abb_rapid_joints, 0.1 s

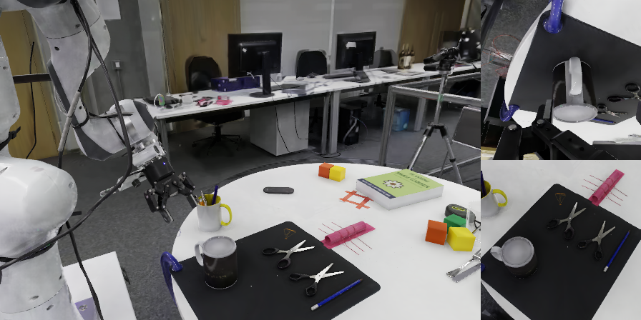R joints 43 1 1 -150 -46 129 145, 339 178 145, 27 -52 -81, 90 44 1, 87. Camera 123 -586 615, 42 82 -37, 88 -47 -3
MoveAbsJ [42.9,1.0,1.4,-149.8,-45.9,128.9,144.7], vmax, fine, tool0;
g_MoveTo 86.8;

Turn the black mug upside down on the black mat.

MoveAbsJ [43.0,-1.8,1.8,-151.4,-44.1,127.8,142.6], vmax, fine, tool0;
g_MoveTo 86.4;
